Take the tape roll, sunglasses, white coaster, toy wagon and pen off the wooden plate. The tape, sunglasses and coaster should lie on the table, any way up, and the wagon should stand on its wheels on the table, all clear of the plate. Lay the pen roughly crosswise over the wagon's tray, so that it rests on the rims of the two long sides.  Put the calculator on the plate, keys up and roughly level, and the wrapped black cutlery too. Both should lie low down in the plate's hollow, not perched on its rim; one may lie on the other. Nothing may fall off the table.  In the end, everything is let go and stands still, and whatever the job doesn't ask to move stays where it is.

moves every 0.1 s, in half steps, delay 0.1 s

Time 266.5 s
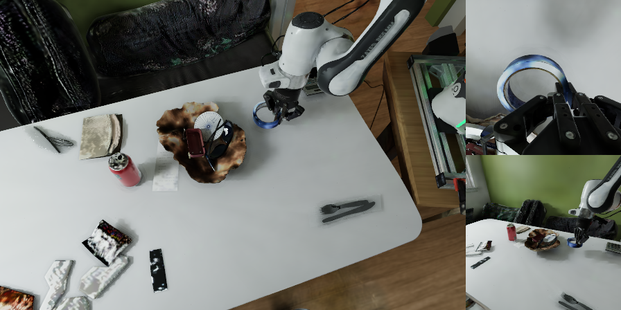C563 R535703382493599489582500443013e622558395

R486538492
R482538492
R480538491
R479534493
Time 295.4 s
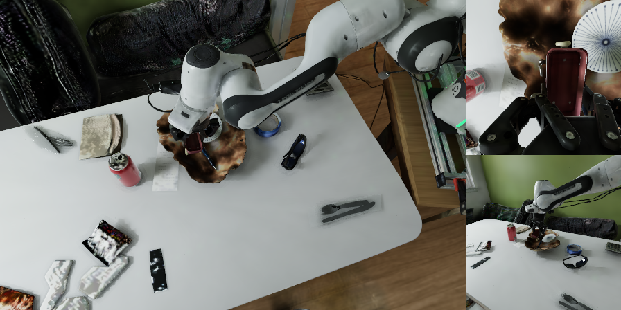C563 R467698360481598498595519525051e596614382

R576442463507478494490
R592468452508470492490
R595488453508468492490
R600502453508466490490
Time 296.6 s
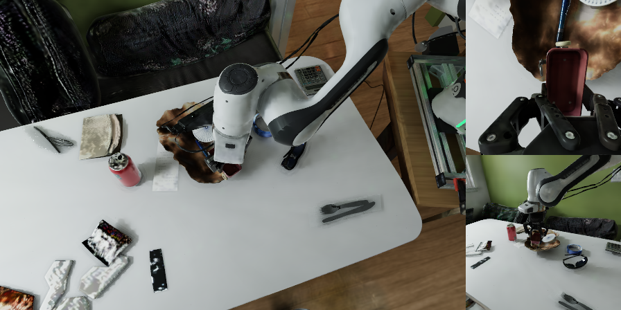C563 R495691336491600499576507565051e604584381

R588498456508466497490
R588498456508466497490
R582498459508466497490
R580512460507468499490
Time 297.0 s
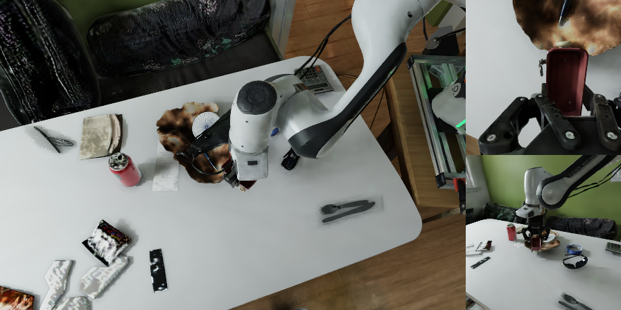C563 R506692327494600500564504577051e606580379

R577526461507470499490
R566530471506476500490
R551546482504486500490
R537552494504492502490
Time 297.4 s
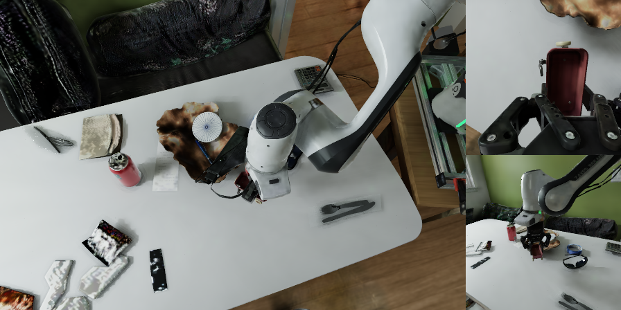C563 R515696319496600502553500585051e607578377

R523556501
R514548504
R507548505
R502542505
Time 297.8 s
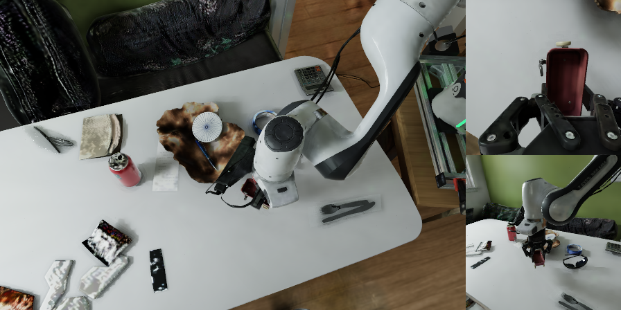C563 R519702318497600503549499587051e607579376

R500538504
R500534504500504504490
R498532504500504504490
R498526504502504505490
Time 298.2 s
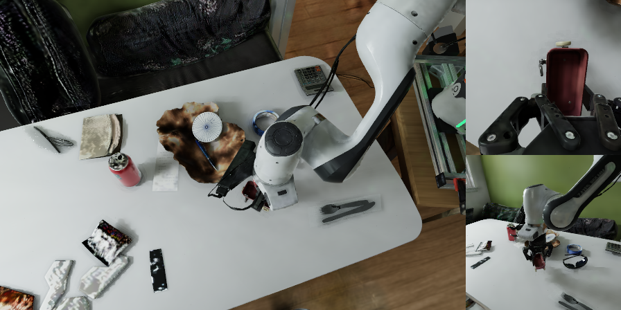C563 R520707318497600502549499587051e606581375

R496526505502504505490
R497526503502504505490
R497524503502504505490
R497520503500504504490
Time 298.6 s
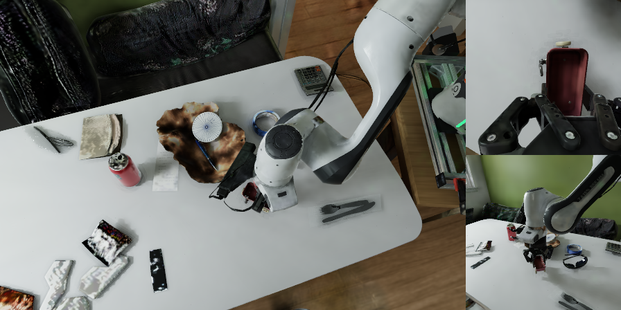C563 R520709318497600503549499587051e605583375

R494514504500504504490
R494510504500504504490
R494508504502504505490
R494508504
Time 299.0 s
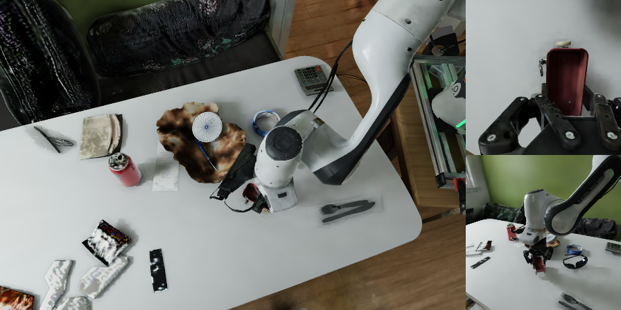C563 R520711318496600502549500587051e605583375

R497508503
R499506502502502501518
R502504501500502500518
R502500501500500500518
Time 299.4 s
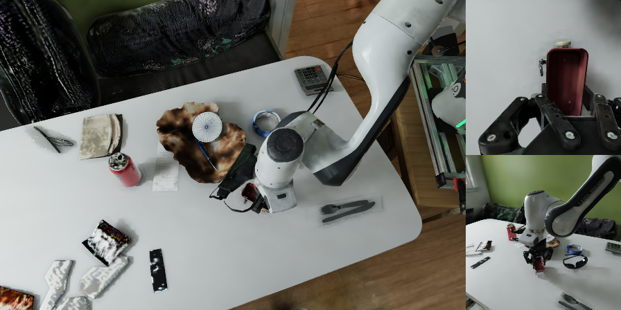C563 R519712319495600503550500586054e605584374

R501500503500500500511
hold
hold
hold
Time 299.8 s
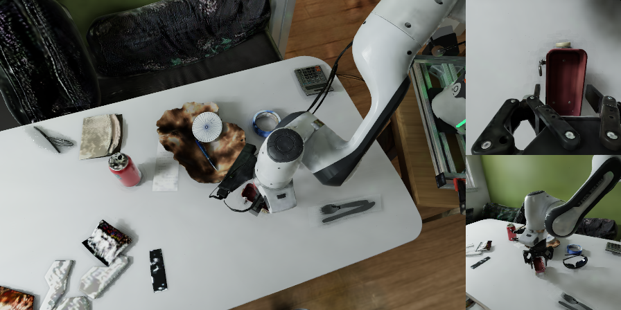C563 R519712319495600503550500586068e605583374

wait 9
R500476500
R500456500
R499420502
R501392503498502499500
R490398524498510499500
R479414545496518500500
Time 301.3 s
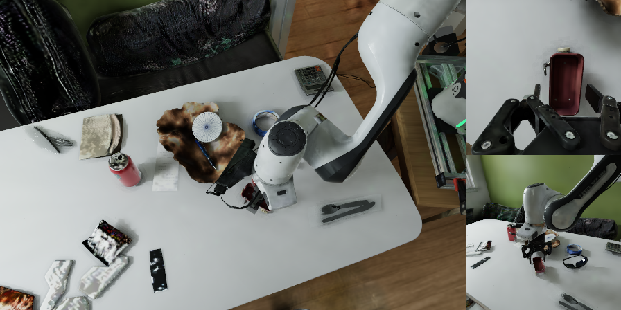C563 R516703318491600503551502586068e607580375

R478442552494520498500
R472468562492526499500
R465486563491528501500
R457492560488530502500
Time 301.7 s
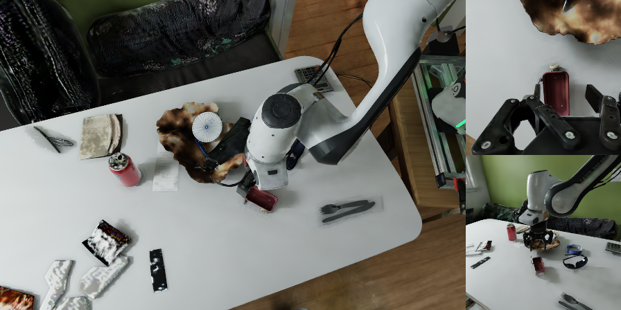C563 R510694327489599502558505581068e608575379

R447494558488532504500
R439494557487532505500
R435494553488532508500
R428496552488532508460
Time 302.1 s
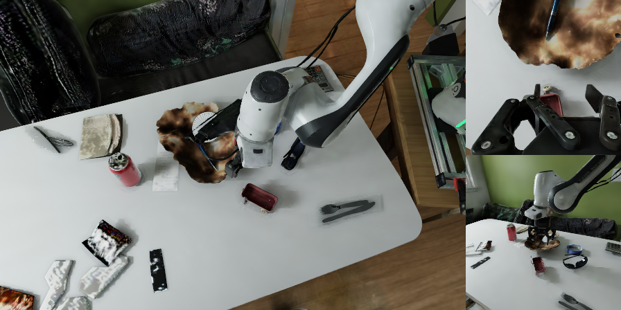C563 R503693338486599500569510572068e608576383

R425500551486532507460
R423504548486532507462
R424510546486528507471
R432512539487524505480
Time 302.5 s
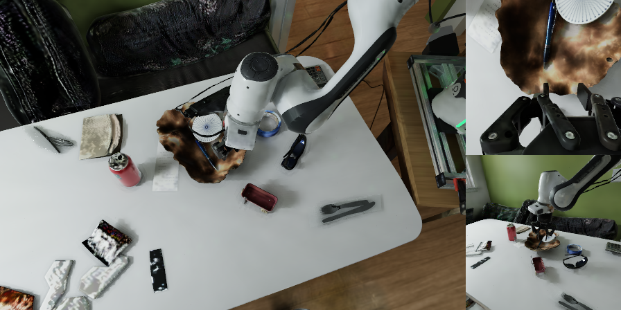C563 R496692347482598499577515562046e607577386

R437514530488520504489
R446514521490518504500
R454512511490514502500
R463514506493510501500
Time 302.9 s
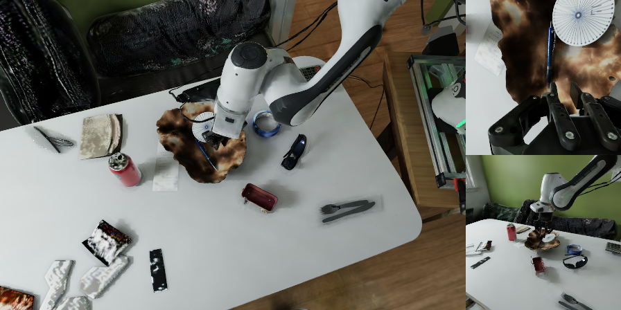C563 R488693355478598498583520553026e605581388

R468516504494506500500
R470516505494506500500
R470518505494504500500
R472518505494504500500
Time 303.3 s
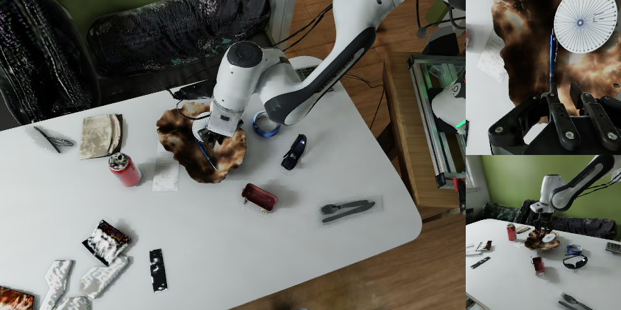C563 R485694356477597498584521551026e603583389

R472516505494502498500
R474514504
R478512500
R484510498
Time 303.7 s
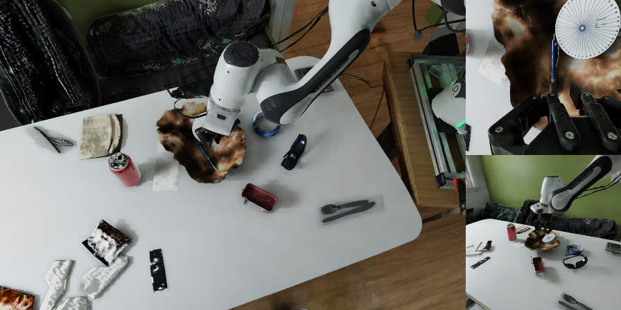C563 R483695358476597498584522550026e602585389

R488508497
R491506496
R491506496
R493504497
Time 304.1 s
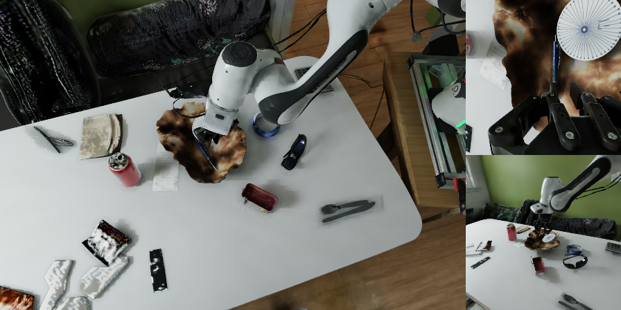C563 R482696358476597497584522549026e602587389

R495504496
R496502494
R499500493
R500498494
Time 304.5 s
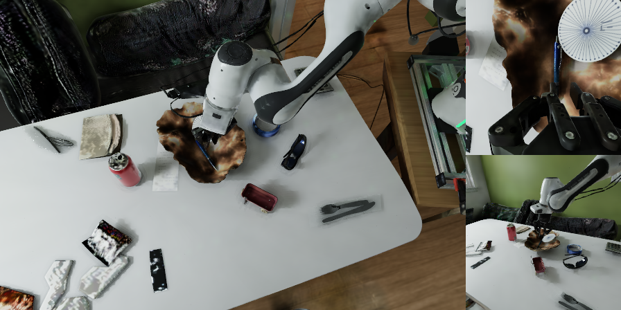C563 R481697358478597496584521549026e601589389

R502498496
hold
hold
R504500502
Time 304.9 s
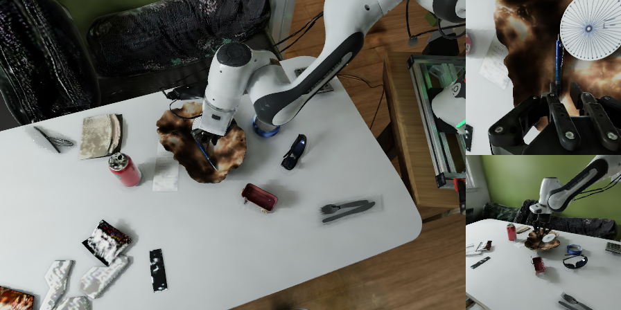C563 R481697357478597496584521550026e601589389

R504500502
R504500502
R504500502
R504500502
R504500502
R496516505502498501500
R489534506502494501500
R482552506502494501500
R476562505503492503500
R470562505503494503500
R469546502502494505500
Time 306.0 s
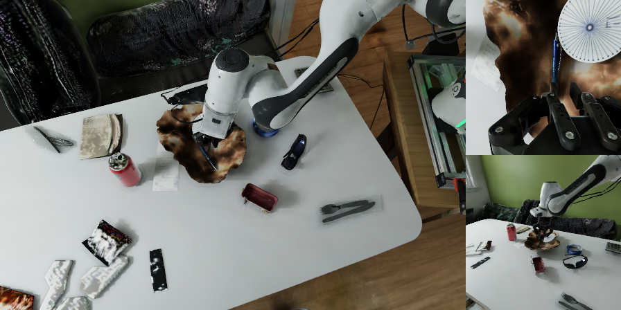C563 R481703358480598495584520551026e600593389

R468536499504496506500
R468528498504496506500
R471524497504498506500
R473524497506498507500
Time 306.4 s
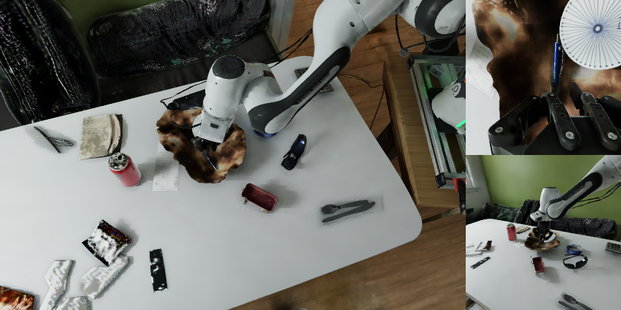C563 R480709358480598494583520552026e598599389

R476522501506498507500
R477522503506498507500
R477520503506498507500
R476520505506496507500
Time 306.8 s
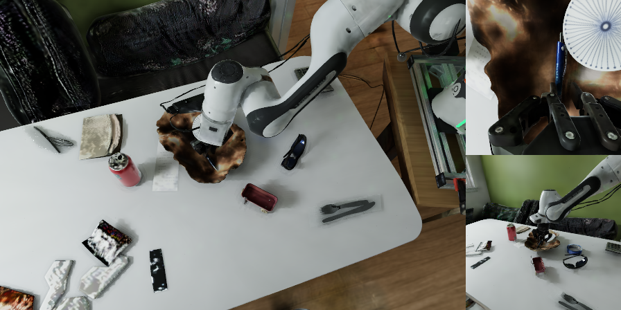C563 R479712357480598494583520552026e597602388

R477514503506496507500
R479510504506496507500
R481506503507498505500
R481504503507498505500
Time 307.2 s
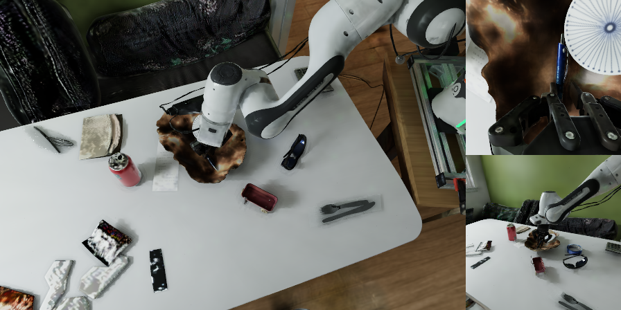C563 R478714357480598494583520552026e597604388

R483502504507498505500
R485502505507498505500
R488504504507498505474
R492504503505498504474
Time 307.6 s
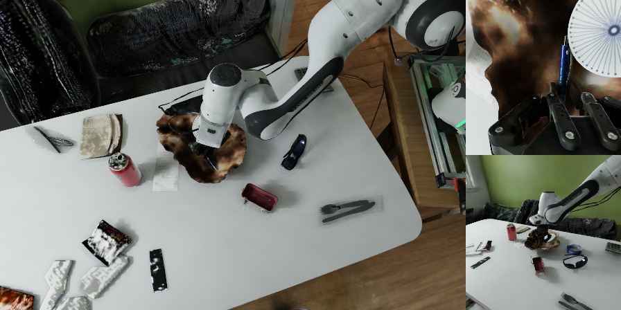C563 R477714357479598495582521553025e597605388

R495502502503500503477
R497500503501502503487
R497500501499502502491
R497500501499502502491
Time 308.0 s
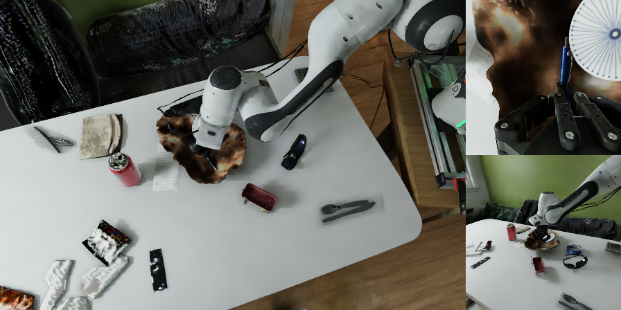C563 R476714358478597496582520554010e597606387

R498500499500502500491
hold
hold
hold
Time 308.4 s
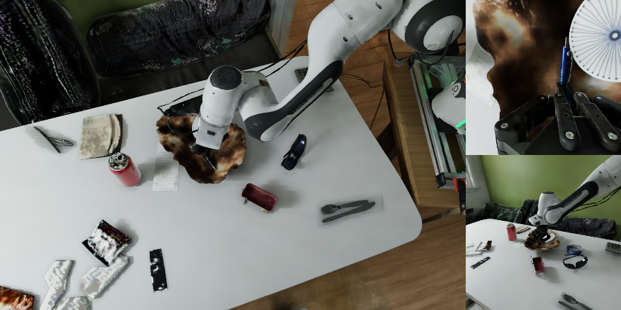C563 R476714358477597497582521554010e597606387

hold
hold
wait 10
R506478500
R512454498
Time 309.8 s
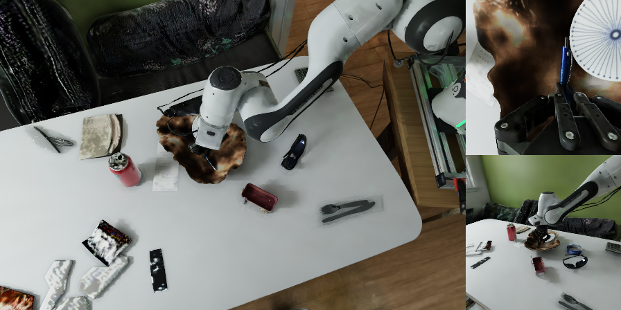C563 R476714358478597497582521553010e597606386

R520426493498502499491
R533400488499504497491
R557400472499518493491
R580410460498528488491
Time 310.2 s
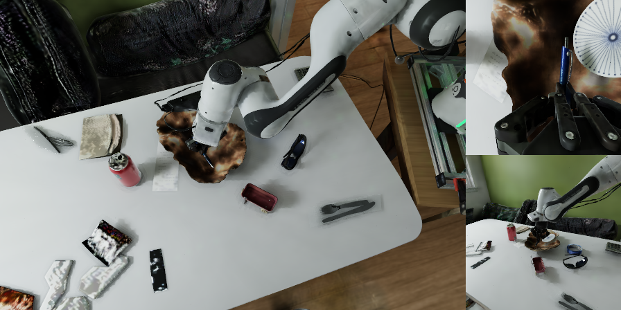C563 R475707357476597497583522552010e597602386

R595438449499540487491
R601462445499546487491
R601478449500550485491
R599486455500552485491
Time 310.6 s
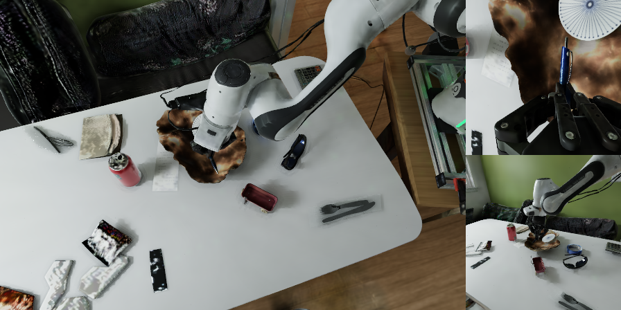C563 R482698348480598501592519535010e600591382

R595486460500552485491
R591484460499552487491
R591482460499552487491
R589482457499554487491
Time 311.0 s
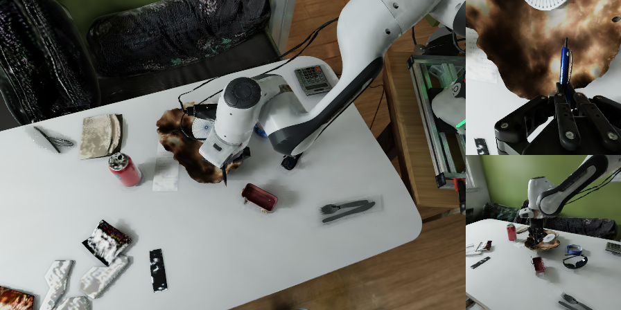C563 R492698339486599505599513510010e603587376

R589482457499554487491
R589482457499554487491
R589482457499554487491
R587482458499552487491
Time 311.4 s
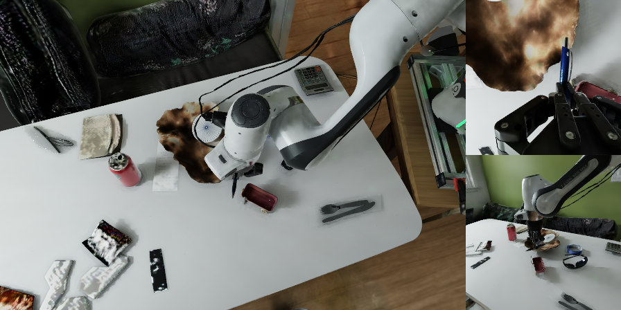C563 R500697331493599508599508486010e605584371

R568482477500538489491
R563484479499534491491
R559486484499532491491
R559488484499532491491
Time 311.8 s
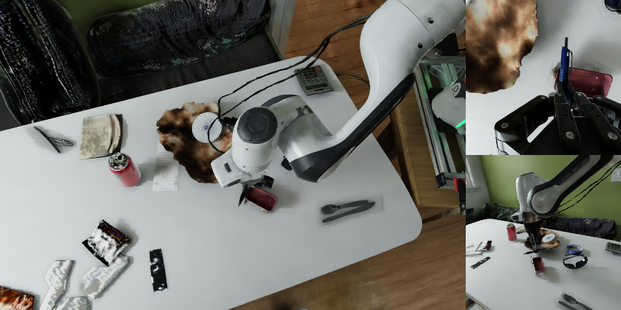C563 R508697324499600509593504463010e608582367

R552488489499524491491
R549492492499516493491
R545496497498510495491
R542498498498508495491
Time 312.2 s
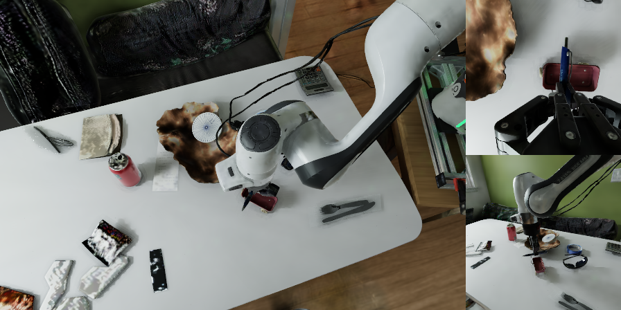C563 R512697320503600509588502453010e608582365

R539498499498506495491
R538498497497506497491
R538498497
R536500496
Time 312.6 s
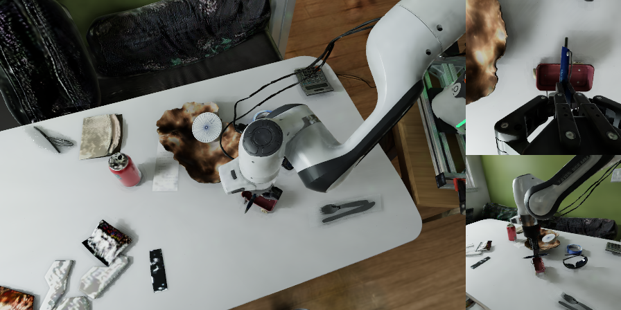C563 R515698319504600509587501451010e609582364

R532496501
R527492503
R522490505
R519490506
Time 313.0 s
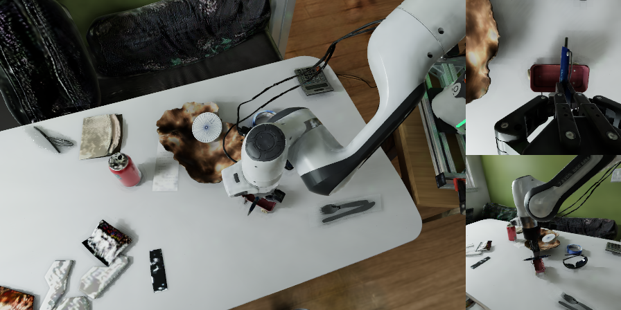C563 R517699318505599510587501450010e609582364

R519490506
R521492507
R525500508
R525510508
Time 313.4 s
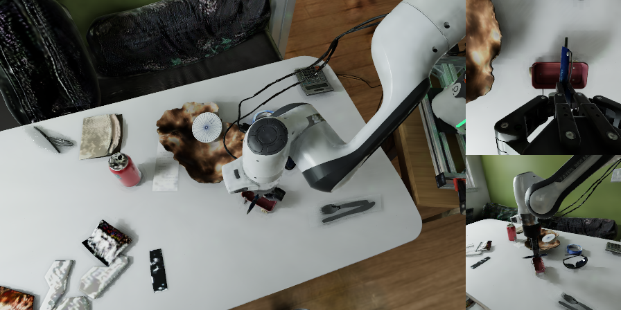C563 R516696318504600508586501449010e610579364

R519516506
R510514502
R502508501
R496502498
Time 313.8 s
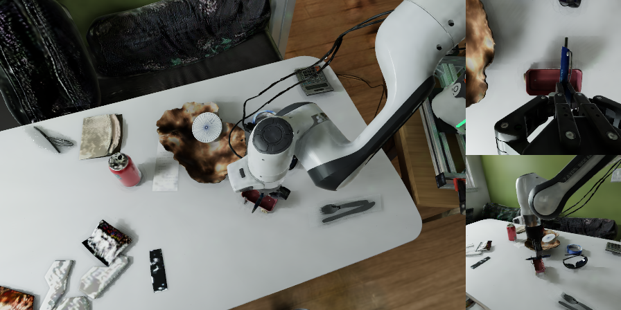C563 R520698319505600508586500449010e611578365

R493500497
R493500497
R493500497
R493500497
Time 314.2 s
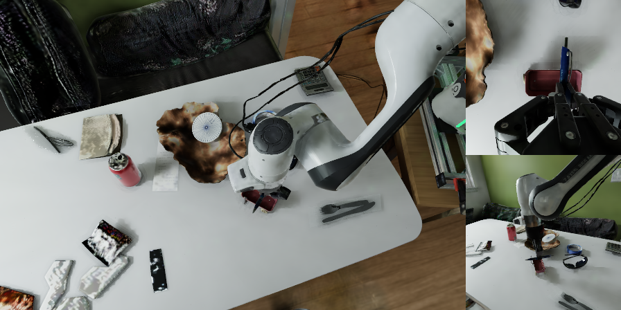C563 R520698319505600508586500450010e611578365

R493500497
R494500498
R494500498
R496502498
R498504499
